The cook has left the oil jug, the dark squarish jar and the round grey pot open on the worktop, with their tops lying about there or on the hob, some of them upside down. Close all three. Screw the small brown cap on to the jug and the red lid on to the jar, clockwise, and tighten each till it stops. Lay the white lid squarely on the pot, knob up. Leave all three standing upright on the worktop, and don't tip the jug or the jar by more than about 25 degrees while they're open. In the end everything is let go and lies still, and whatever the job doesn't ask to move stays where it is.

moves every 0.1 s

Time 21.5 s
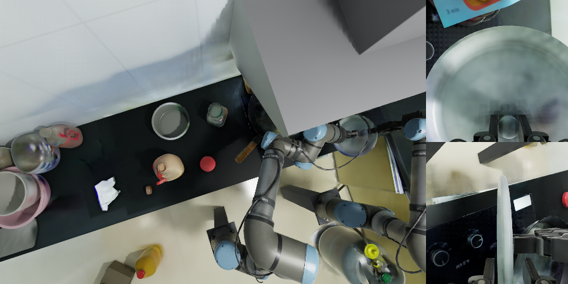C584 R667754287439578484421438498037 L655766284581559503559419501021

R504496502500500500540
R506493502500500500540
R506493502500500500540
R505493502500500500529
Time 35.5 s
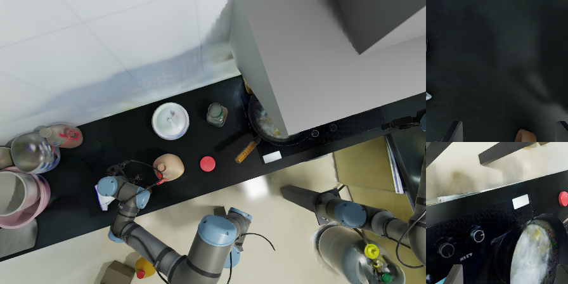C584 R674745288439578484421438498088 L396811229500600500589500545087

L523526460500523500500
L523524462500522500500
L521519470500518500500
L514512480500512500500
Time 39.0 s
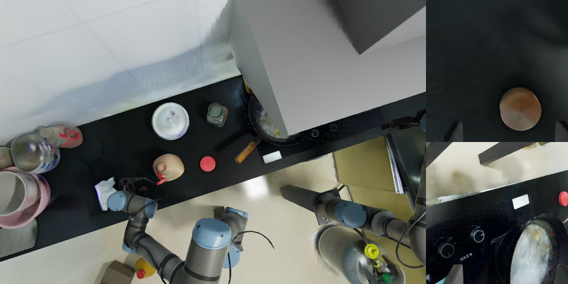C584 R674745288439578484421438498088 L399824215500600500598500517087

L505499499
L504499499
L504499499
L503499500
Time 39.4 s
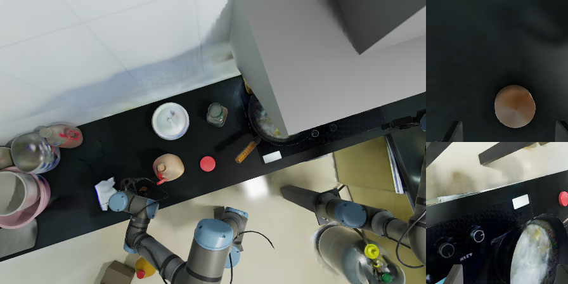C584 R674745288439578484421438498088 L400824215500600500598500517087

L502499500
L503499500
L503499499
L503499499
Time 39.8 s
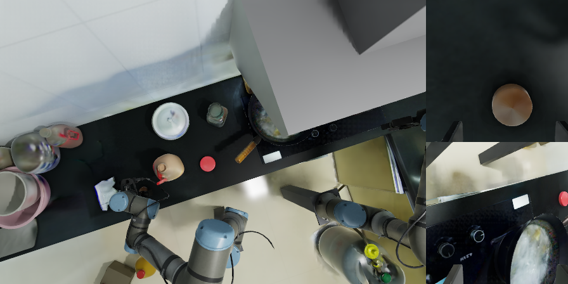C584 R674745288439578484421438498088 L401823214500600500598500517087

L503499500
L503499500
L503499500
L503499499
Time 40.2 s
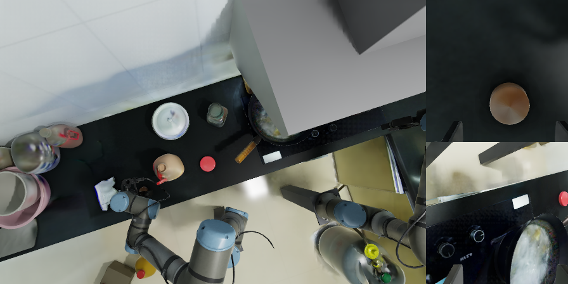C584 R674745288439578484421438498088 L402823214500600500598500517087

L503499499
L502500500
hold
hold
hold
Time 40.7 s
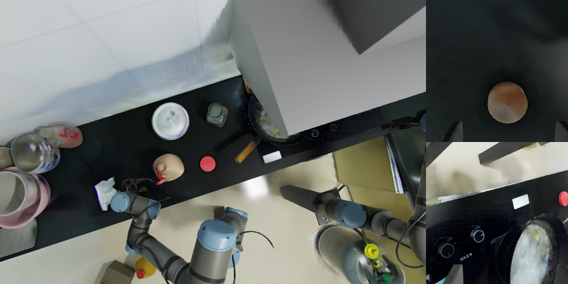C584 R674745288439578484421438498088 L402823214500600500598500517087

L500506503500499500479
L500511505500499500479
L499515508500500500481
L499515506
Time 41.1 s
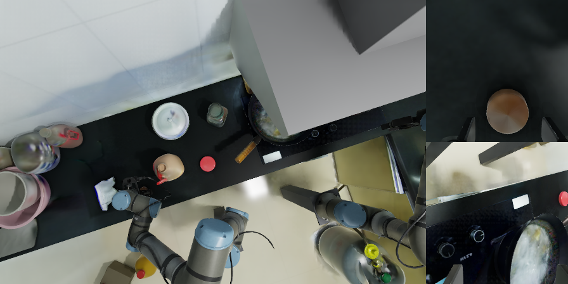C584 R674745288439578484421438498088 L402826216500600500598500518066

L499514505
L499509502
L500509502
L500509501
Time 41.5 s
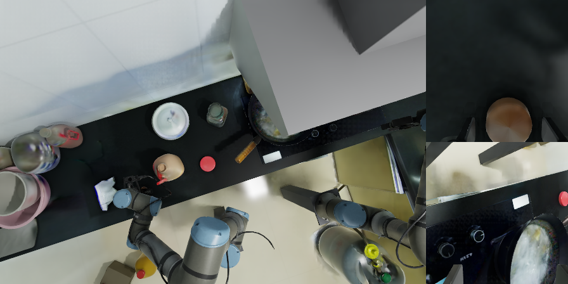C584 R674745288439578484421438498088 L402829217500600500598500518066

L500509501
L500505500
L500502500
L501501500500500499460
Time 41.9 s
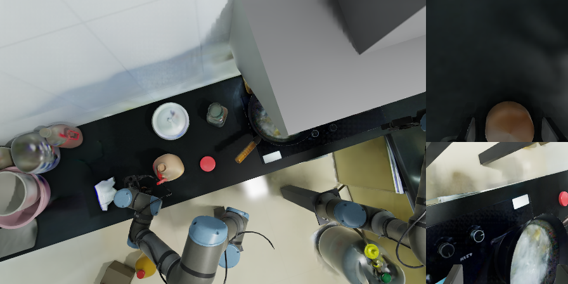C584 R674745288439578484421438498088 L402831217500600500598500518065

L501501500500500499460
L500501500500500500460
L499500501500500501460
L499500500500500500460
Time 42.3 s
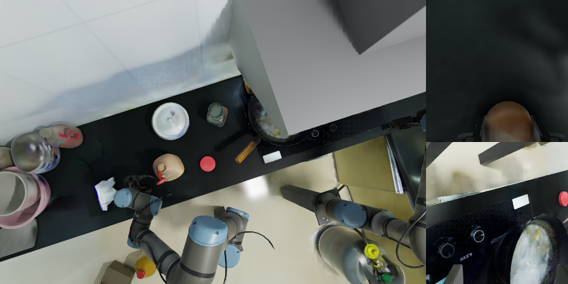C584 R674745288439578484421438498088 L402831217500600500598500518045

L501500500500500499460
L500500500500500500460
hold
hold
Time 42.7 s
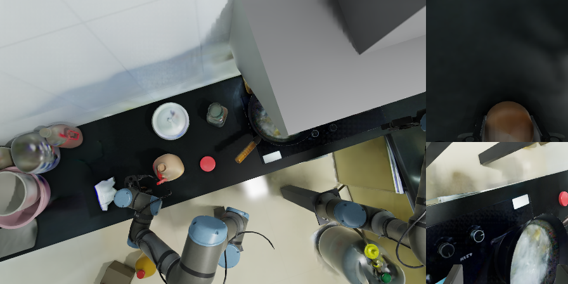C584 R674745288439578484421438498088 L402832217500600500598500518045

hold
hold
L500493500
L500487500
L499482500
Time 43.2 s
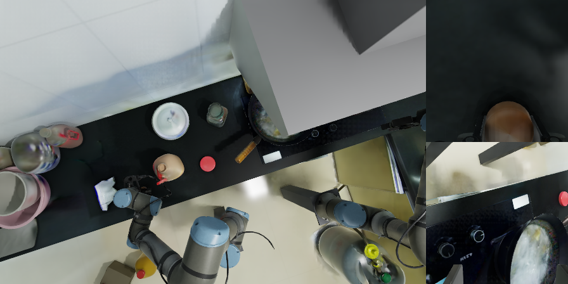C584 R674745288439578484421438498088 L402829217500600500598500518045

L499483500
L499483500
L499484500
L499489500
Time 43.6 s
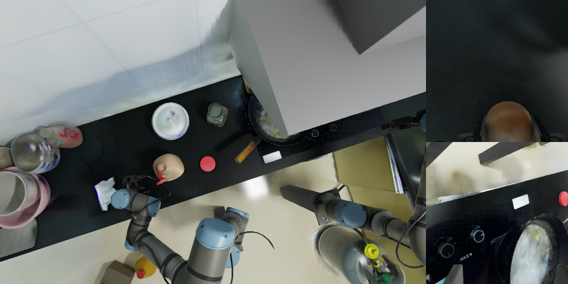C584 R674745288439578484421438498088 L402823217500600500598500518045

L499495500
hold
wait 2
L499492503500501500490
L498473511500505500490
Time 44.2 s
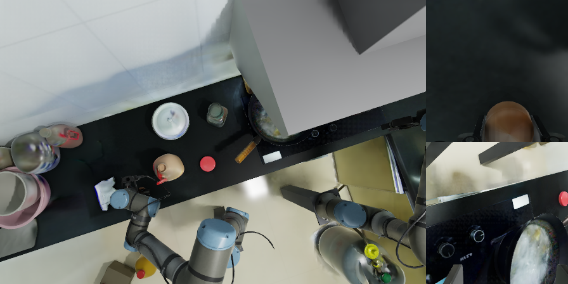C584 R674745288439578484421438498088 L402821218500600500599500517045

L498446522500512500490
L502420531500517501490
L510403534501520501490
L520396532501520502490
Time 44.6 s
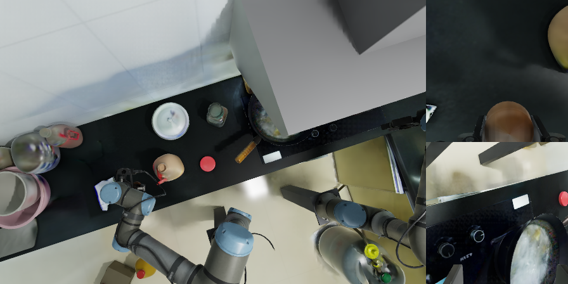C584 R674745288439578484421438498088 L403793228499600500600501497045

L527401527501519501490
L529418520501516501490
L521446512500511500490
L511475505500505500490
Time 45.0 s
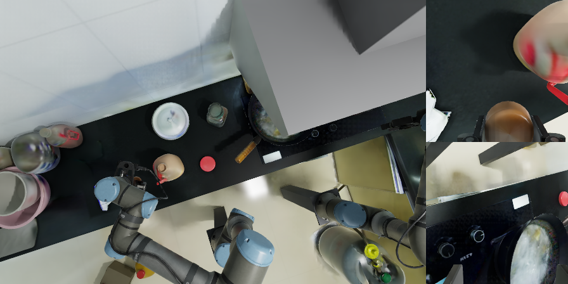C584 R674745288439578484421438498088 L412767234498600502598502479045

L503494502
hold
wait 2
L525497511500506500490
L571493526499515499490
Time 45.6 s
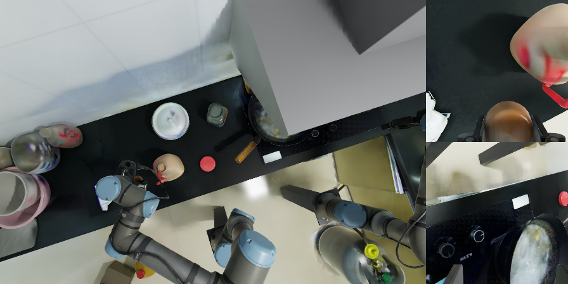C584 R674745288439578484421438498088 L417765237499600501597502475045

L591491530498520498490
L561494518499513499490
L518498505500504500490
hold
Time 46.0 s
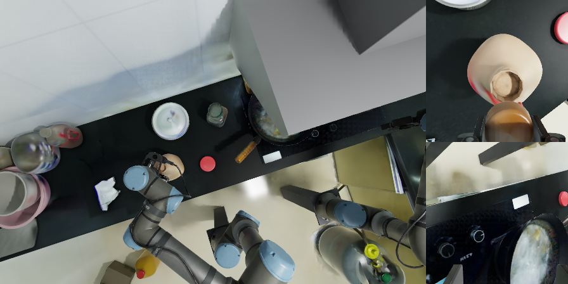C584 R674745288439578484421438498088 L436763242500600500592500461045

hold
hold
L502503504
L503505507
L504507509
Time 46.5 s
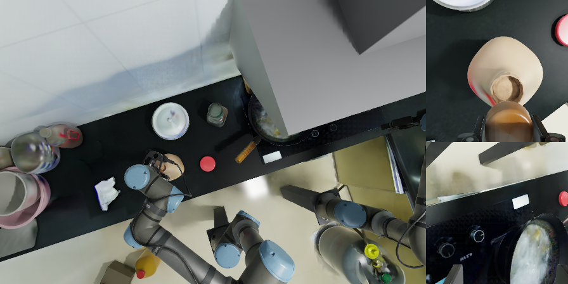C584 R674745288439578484421438498088 L437764244499600501592501462045

L504506508
L503505506
L503504506
L502505505
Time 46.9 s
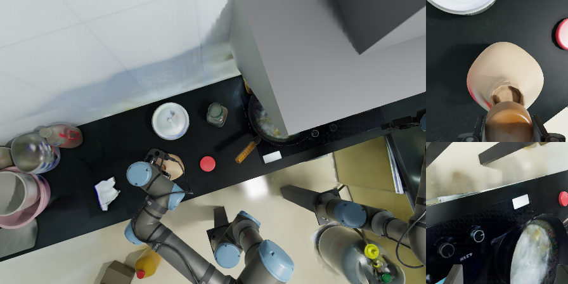C584 R674745288439578484421438498088 L438765246500600501592501462045

L503505506
L502504505
L502504505
L502503504
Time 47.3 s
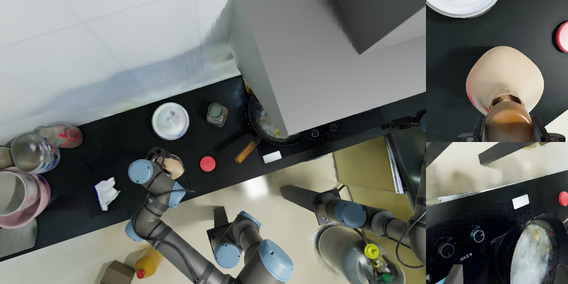C584 R674745288439578484421438498088 L439766248500600501592501462045

L502503504
L502503503
L501503503
L501503502
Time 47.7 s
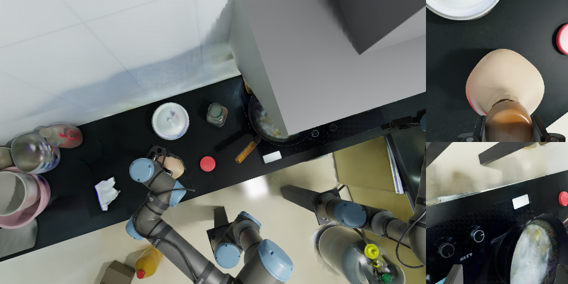C584 R674745288439578484421438498088 L439767249500600501592501462045

L501504501
L500504500
L500504500
L500503500
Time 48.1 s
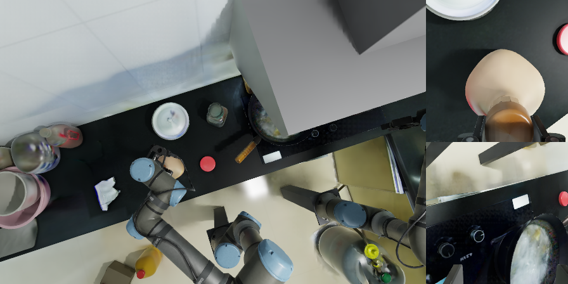C584 R674745288439578484421438498088 L439768249500600501592501462045

L500503500
L500503500
L500504500
L500504500
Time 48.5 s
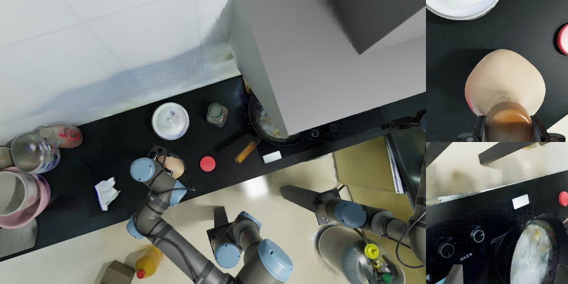C584 R674745288439578484421438498088 L439769249500600501592501462045

L500504500
L500504500
L500504500
L500502500
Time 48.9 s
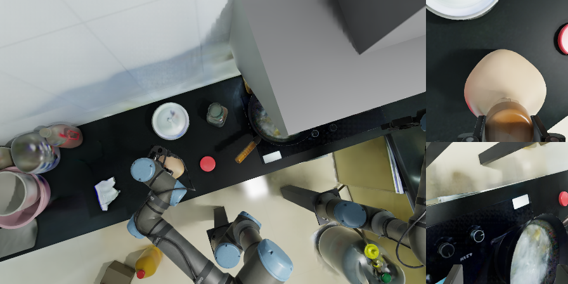C584 R674745288439578484421438498088 L439770249500600501592501462045

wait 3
L500502500
L500503500
L500504500
L500504500
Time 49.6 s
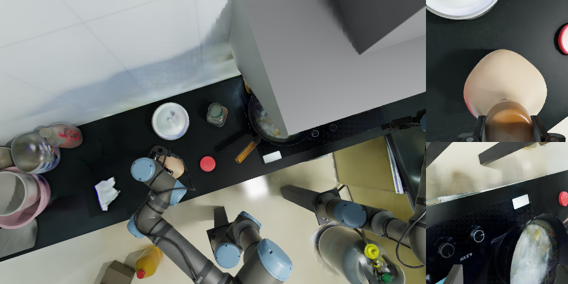C584 R674745288439578484421438498088 L439771249500600500592500462045

L500503500
L500503500
L500503500
L500503500
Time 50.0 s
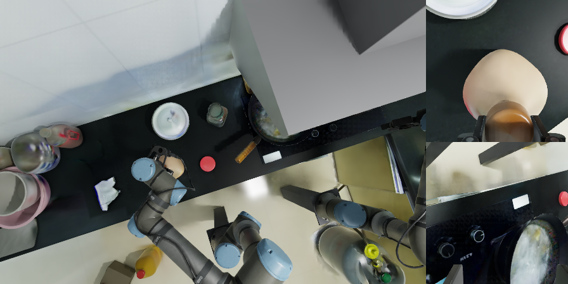C584 R674745288439578484421438498088 L439772249500600500592500462045

L500503500
L500503500
L500503500
L500503500
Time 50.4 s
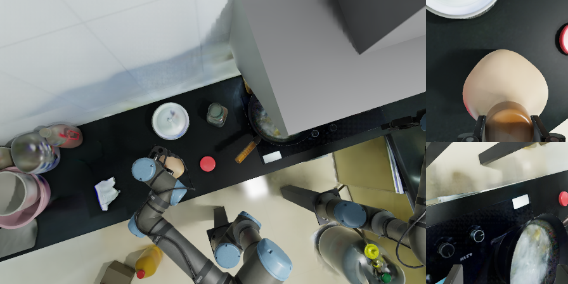C584 R674745288439578484421438498088 L439773249500600501592501462045

L500503500
L500503500
L501502500
L501502499
L501502499
L501502499
L500502500
L500502500
L500502500
L500502500
L500502500
L500502500
L501502500
L501502500
L500500500
L500497500
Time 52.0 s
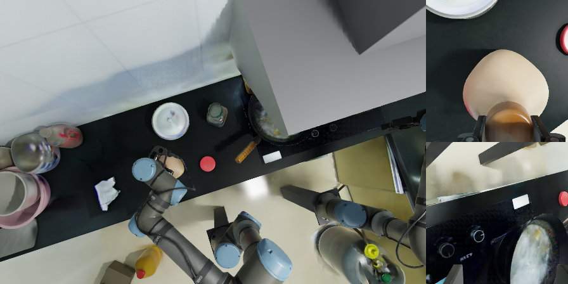C584 R674745288439578484421438498088 L439773249499600501592501462045

L500497500499520499490
L500499500499540499490
L500500500500556500490
L500500500500556500490
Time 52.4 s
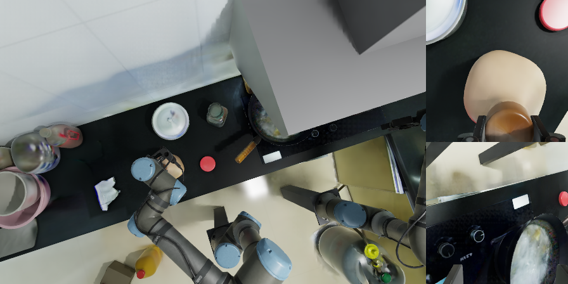C584 R674745288439578484421438498088 L439772249500600500564500423045

L500501500500536500490
L500501500500515500490
L500502500
hold
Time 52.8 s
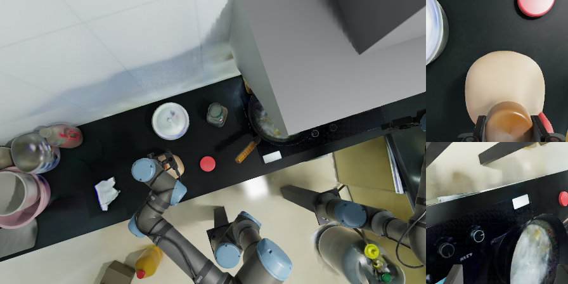C584 R674745288439578484421438498088 L439773249500600500546500411045

L500502500
L500503500
L500502500
L501502499
L501502499
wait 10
L500500500
L501497500
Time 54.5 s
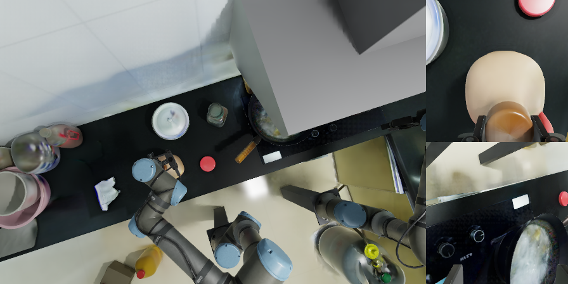C584 R674745288439578484421438498088 L439773249500600500546500411045

L501497500500520500490
L500498500500540500490
L500499500500556500490
L500500499500555500490
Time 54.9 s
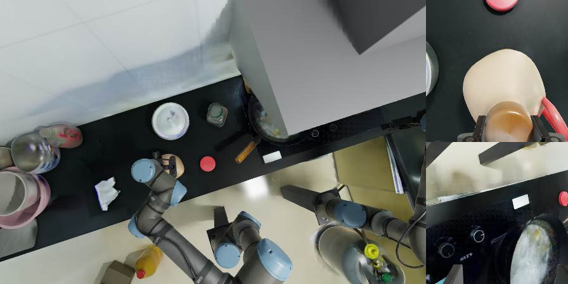C584 R674745288439578484421438498088 L439772249500600500500500400045

L500501500500535500490
L500501500500515500490
L500502501
hold
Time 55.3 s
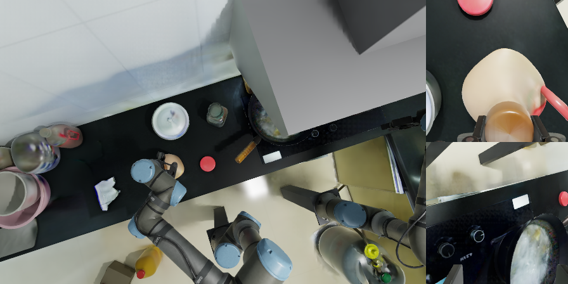C584 R674745288439578484421438498088 L439773249500600500478500402045

L500502500
L500502500
hold
hold
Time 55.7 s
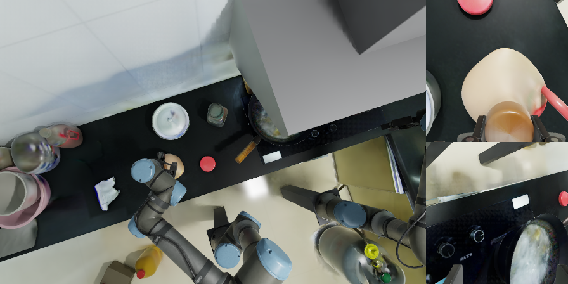C584 R674745288439578484421438498088 L439773249500600500478500402045

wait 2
L501501500500505500490
L501502500500509500490
L500502500500509500490
L500502500500510500490
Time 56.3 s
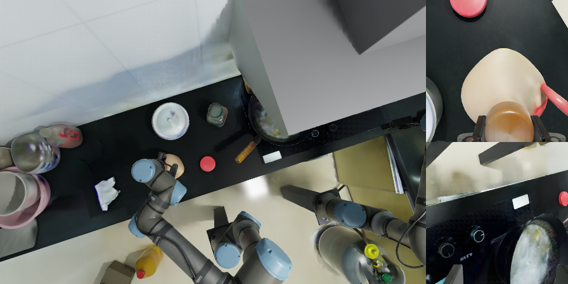C584 R674745288439578484421438498088 L439774249500600500470500405045

L500502500500511500490
L500502500500509500490
L500501500501504500490
hold
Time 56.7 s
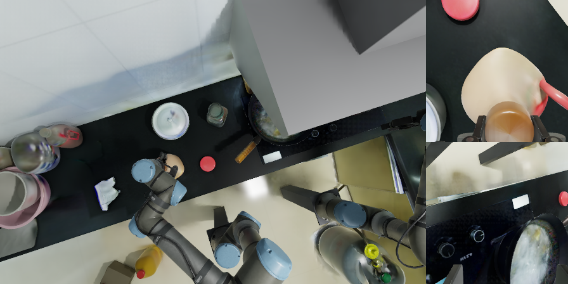C584 R674745288439578484421438498088 L439774249500600500461500408045

hold
hold
hold
L501500500499507500490
L501499500499514500490
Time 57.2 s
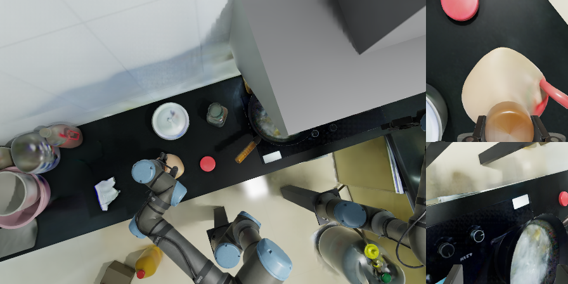C584 R674745288439578484421438498088 L439774249500600500457500410045

L501499500499520500490
L500500500500522499490
L500500500500523499490
L500500501501523500490
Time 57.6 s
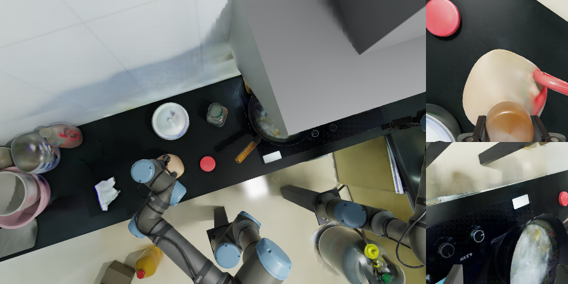C584 R674745288439578484421438498088 L439774249500600500437500422045

L500500500500523500490
L500500500500523500490
L500500500500523500490
L500500500500522500490
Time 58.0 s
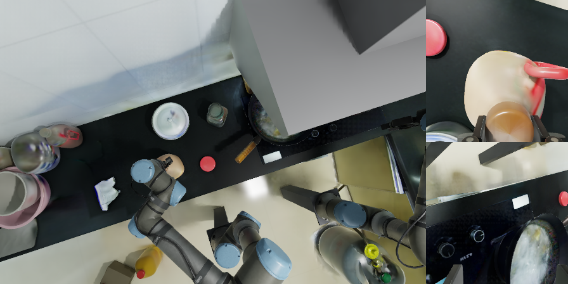C584 R674745288439578484421438498088 L439774249500600500416500446045

L500500500500523500490
L500500500500523500490
L500500500500523500490
L500500500500523500490
